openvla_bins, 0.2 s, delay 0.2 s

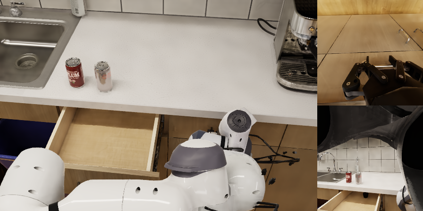R 247 126 1327, 6 24 97, -99 -8 8, 70. Camera 1062, 0 -71 -70

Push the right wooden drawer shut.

128 128 128 128 128 128 207
